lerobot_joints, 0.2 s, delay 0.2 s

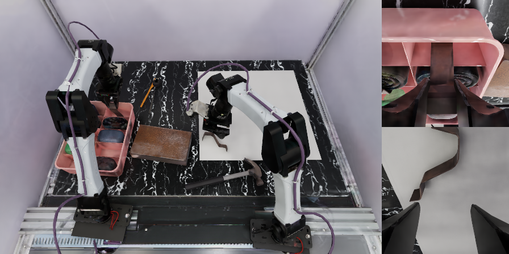R joints 32 122 104 -69 -12 -57, 342 -86 81, -6 21 -98, 100 0 -6, 60. L joints 6 130 124 -86 0 4, 396 352 120, -1 0 -100, 4 -100 0, 30. Camera -107 -28 852, 50 7 -86, 11 -99 -1
{"right_j1.pos": 31.8, "right_j2.pos": 121.8, "right_j3.pos": 103.6, "right_j4.pos": -68.7, "right_j5.pos": -11.7, "right_j6.pos": -57.4, "right_grip.pos": 70, "left_j1.pos": 5.6, "left_j2.pos": 129.7, "left_j3.pos": 124.5, "left_j4.pos": -85.8, "left_j5.pos": 0.1, "left_j6.pos": 3.7, "left_grip.pos": 34}

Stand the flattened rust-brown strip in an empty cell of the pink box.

{"right_j1.pos": 32.1, "right_j2.pos": 121.6, "right_j3.pos": 105.3, "right_j4.pos": -66.3, "right_j5.pos": -12.4, "right_j6.pos": -57.7, "right_grip.pos": 70, "left_j1.pos": 5.6, "left_j2.pos": 129.7, "left_j3.pos": 124.5, "left_j4.pos": -85.8, "left_j5.pos": 0.1, "left_j6.pos": 3.7, "left_grip.pos": 0}
